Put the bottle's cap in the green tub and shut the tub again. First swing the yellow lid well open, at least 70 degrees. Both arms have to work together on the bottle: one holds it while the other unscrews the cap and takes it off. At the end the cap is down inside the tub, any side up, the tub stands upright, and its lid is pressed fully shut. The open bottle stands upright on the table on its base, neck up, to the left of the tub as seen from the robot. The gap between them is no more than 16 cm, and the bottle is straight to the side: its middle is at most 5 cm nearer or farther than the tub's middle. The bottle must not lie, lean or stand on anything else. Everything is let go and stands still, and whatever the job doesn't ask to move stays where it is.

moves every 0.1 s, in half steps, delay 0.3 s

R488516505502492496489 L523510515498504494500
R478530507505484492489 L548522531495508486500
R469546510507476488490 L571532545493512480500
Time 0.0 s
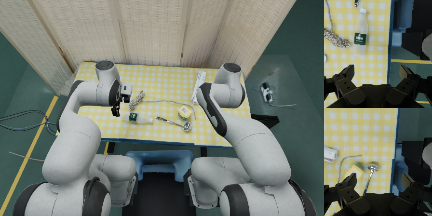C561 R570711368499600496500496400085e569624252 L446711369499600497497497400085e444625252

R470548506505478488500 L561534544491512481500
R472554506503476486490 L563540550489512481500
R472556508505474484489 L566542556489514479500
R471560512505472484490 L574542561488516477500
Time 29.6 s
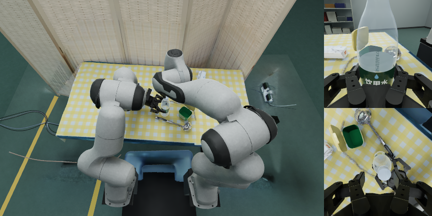C561 R515722401498600500417498445055e559618297 L514763401593526475474500403057e460647350

R493502511502504496500 L498504502
R497500510502504496500 L498504502
R499500508502504494500 L498504502
R499500508502504494500 L498504502
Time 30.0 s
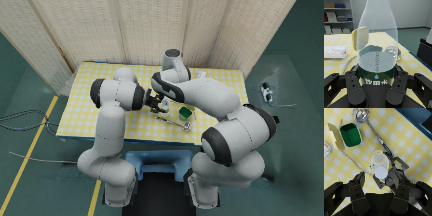C561 R513723401498600500417498445055e559618298 L514763401593526475474500404057e460647350

R496500506 L498504500
R496500506 L500504500
R500500504 L500504500
R504500502 L500504500
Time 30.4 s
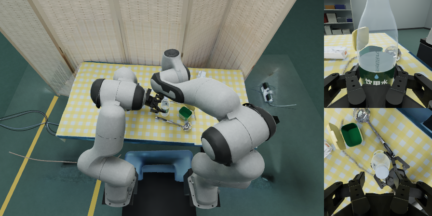C561 R512723402499600500416500446055e559618299 L514763401593525474474500404057e460648351

R506500502 L500504500
R506500500 L500504500
R504498498 L500504498
L500504498
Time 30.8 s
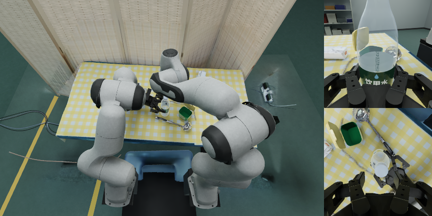C561 R512723402500600501416500446055e559618300 L514763401593525474473500404057e460648351

L500504498
L500504498
L500504498
L500504498
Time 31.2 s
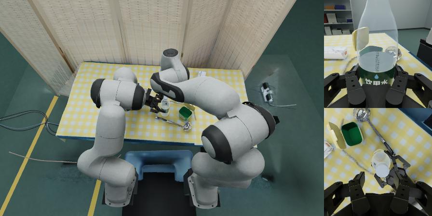C561 R512723403500600501416500446055e559618300 L514763401593525474473500404057e460648351

L500504498
R498510498 L500504498
R492522497 L500504498
R490532495 L500504498
R490538497 L500504498
R492538499 L500504498
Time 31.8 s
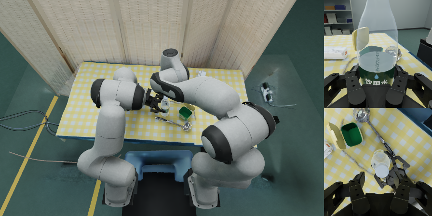C561 R512723402500600500416500446055e559618300 L514763401593525474473500404057e460648351

R494536500 L500504498
R494534502 L500504498
R496534500 L500504498
R496532500 L500504498
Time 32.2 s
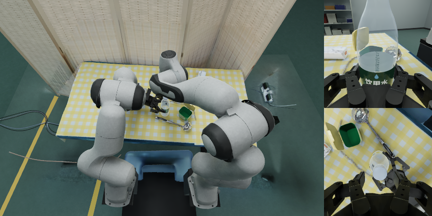C561 R511726401501600499416500446055e560618302 L514763401593525474473500404057e460648351

R496526500 L500504498
R496520500 L500504498
R496516500 L500504498
R496514500 L500504498
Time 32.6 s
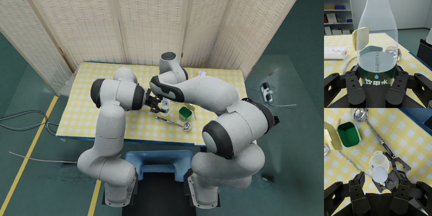C561 R511729402501600499416500446055e560619304 L514763401593525474473500404057e460648351

R496514500 L500504498
R496512498 L500504498
R498508498500500502460 L500504498
R498504498500500500460 L500504498
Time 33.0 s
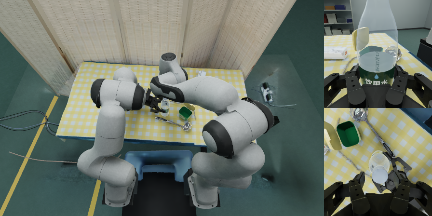C561 R511730402500600499416500446055e560619305 L514763401593525474473500404057e460648351

R498500500500500500460 L500504498
R498498500500500500461 L500504498
R498498500500500500471 L500504498
R498498500500500500471 L500504498
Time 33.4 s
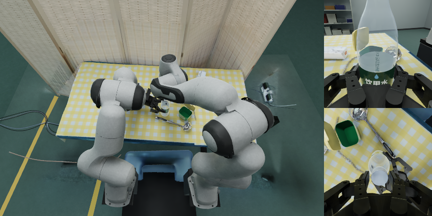C561 R511731402500600500416500446034e560619305 L514763401593525474473500404057e460648351

R498498500500500500471 L500504498
L500504498
L500504498
L500504498
L500504498
R498498500500454500490 L500504498
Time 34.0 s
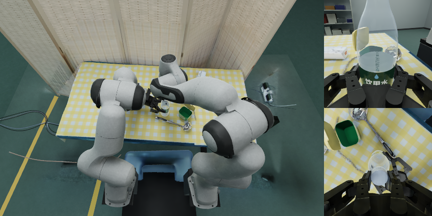C561 R511731402500600500416500446029e560619305 L514763401593525474473500404057e460648351

R498498500500408500490 L500504498
R500498500498374502490 L500504498
R500498502498398502490 L500504498
R500496502498390502490 L500504498
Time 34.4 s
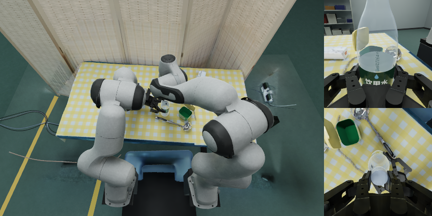C561 R510731401501600500421501438029e560619305 L514763401593525474473500404057e460648351

R502496502498376502490 L500504498
R502496502498362502490 L500504498
R502496502498394502490 L500504498
R502496502498388502490 L500504498
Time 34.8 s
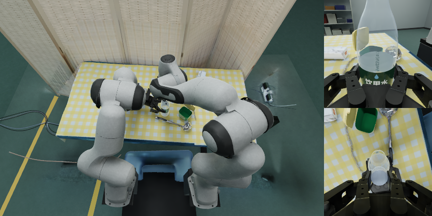C561 R510731401501600500467501405029e560619305 L513763401593525474473500404057e460648351

R502494502498376502490 L500504498
R502494502498360502490
R506498502498394502490 L502502498
R510500499498388500490 L504502496
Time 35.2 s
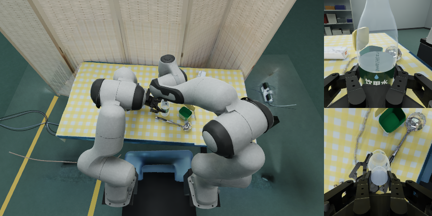C561 R510731401501600500527500404029e560619305 L513764401593525474474500404057e460648351

R512502499498376500490 L504502496
R514504497496360500490 L506502496
R514504497496394500490 L506502496
R514504497496390500490 L506502496
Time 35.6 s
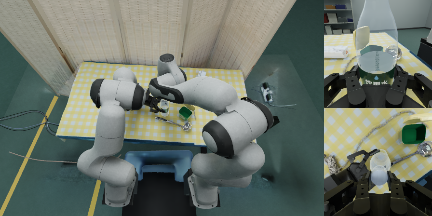C561 R509730402500600501577501437029e560619305 L513764402593525475474500403057e459648351

R514502497496376500490 L506502496
R514502497496402500490 L506502496
R512504497498440500490 L506502496
R512504497498472500490 L506502496
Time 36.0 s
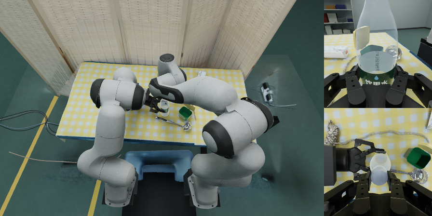C561 R509730402500600501600500493029e560619305 L513764402593525475474500403057e459648351

R512504497498486500490 L506502496
R512504497498490500490 L506502496
R512504497498492500490 L506502496
R512504497498492500490 L506502494
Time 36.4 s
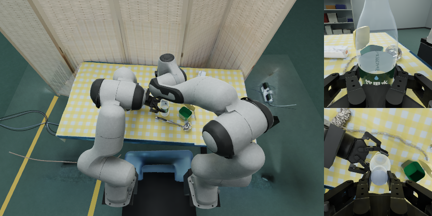C561 R509730402500600501597499522029e560619305 L513764402593525475474500403057e459648351

R512504497498494500490 L506502494
R512504497 L506502494
R512484497 L506502494
R512464497 L506502494
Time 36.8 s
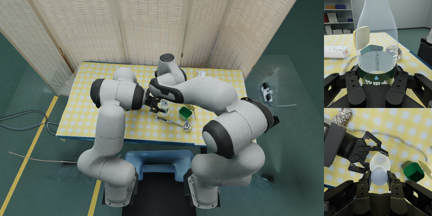C561 R509730402500600501597499525029e560619305 L513764402593525475474500403057e459648351

R522444495498502500490 L506502494
R530426492498508500490 L504502494
R555434488502524500490 L504502494
R577448481504536500490 L502502496
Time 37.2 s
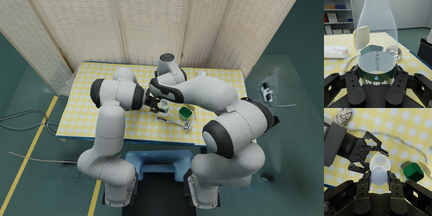C561 R509729402500600501597499525029e560619304 L513764402593525475474500403057e459648351

R588476472506548500490 L502502496
R594500466506556498490 L502502496
R590520462506558498490 L502502496500502502528
R582530467508560497490 L500502496500502502528
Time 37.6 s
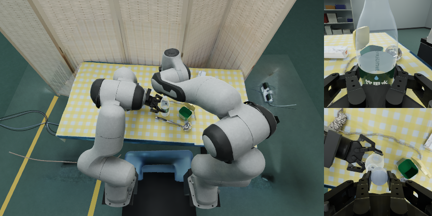C561 R515723403500600501599500515029e560618300 L513764402593525475474500403057e459648351

R576536469510560499490 L500502496500502502528
R574538471510560499490 L502498496500502500520
R574542473510560499490 L480486503500502498507
R576544473510560497490 L459480513
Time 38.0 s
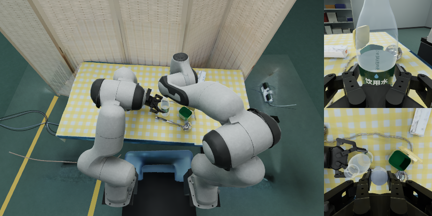C561 R526727400502600502599498488029e560617294 L513765401593526475474500403071e460648351

R575552475510558497490 L441478518
R573560477510556497490 L431474523
R559550482508544495490 L441474518498498494500
R547560487506532496490 L445470518498500494500
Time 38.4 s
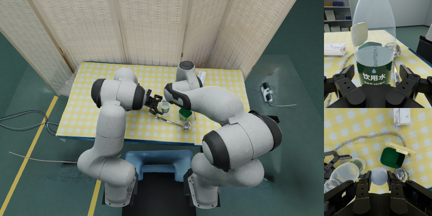C561 R535735398503600504592499460029e560617293 L512766401592528474473500404085e459649351

R534568496506522496490 L451468515498500494500
R526576500504518498490 L453468513498502494500
R520578503502514500490 L457468513498500494500
R512556503500512502490 L469472510498500494500
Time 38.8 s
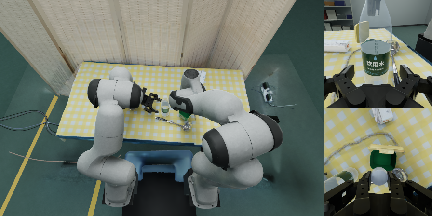C561 R543744395505600507582500442029e560617295 L503765404592528475473500404085e456649352

R508532505498508502490 L467470510496500494500
R506512506 L466468508496500494500
R507500508 L463466510496500494500
R507494510 L465466510496500494500
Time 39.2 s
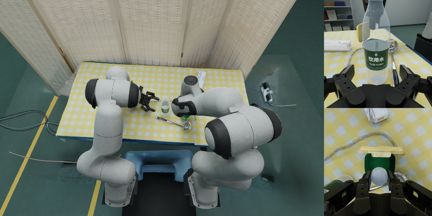C561 R545754395507599508578500438029e563618302 L498764405592528475473501404085e454649352

R507494510 L466466508496500494500
R507494508 L470468508496500494500
R506496506 L474468506496500494500
R504498502 L474470506496500494500
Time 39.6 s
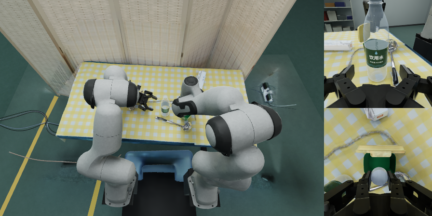C561 R545755395506600507578500437029e564618304 L494762406593528475473501404085e452649353

L476470506496500496500
L480472505494500496500
L484472503494500496500
L488474503494500494500
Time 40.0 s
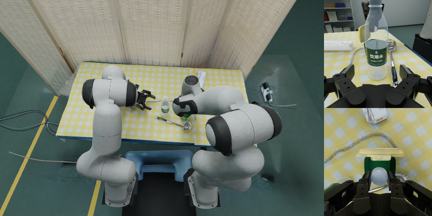C561 R546755396506599508577500436029e564618304 L492761407593528475473502404085e451649353

L490474501494500494500
L490474501494500494500
L490476501494500496500
L490480503
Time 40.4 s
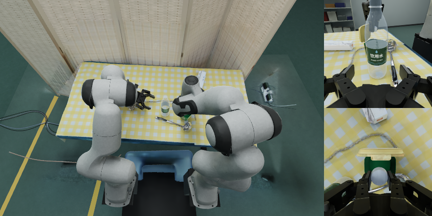C561 R546755396506599508577500436029e564618304 L491761408593528475473502404085e450649353

L492486503
L498490500
L502494500
L504496498
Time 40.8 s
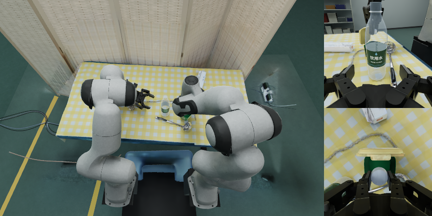C561 R546755396507599508577500436029e564618304 L489759408593526474473500404085e450649353

L504498498
L502498498
R504518502 L502498498
R508536505 L502498498
R509552507 L502498498
R509566509 L504498498
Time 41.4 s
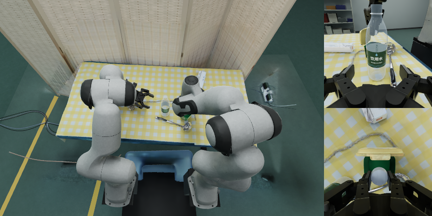C561 R546755395507599507577499436029e564619304 L489758408593525474473500404085e449649353

R505568510501502508490 L502498498
R501566510501502510490
R497558510501502508490
R495548510501502508490
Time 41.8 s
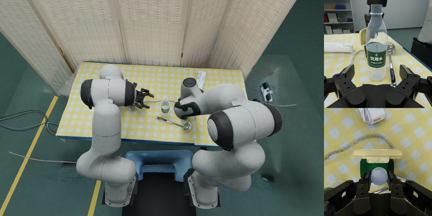C561 R548759395510599508577497437029e566619309 L489758408593526474473500404085e449649353

R491534513500502506490
R489528513500500506490
R489524511
R489524511502500506490
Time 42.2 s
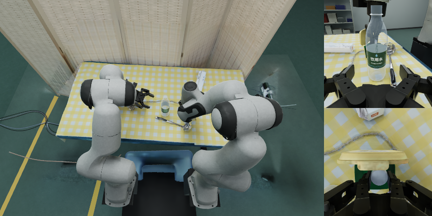C561 R549767395509599507577498436029e571622316 L489758408593526474473500404085e450648353

R489526509502500506490
R491528509
R491530509
R489524509
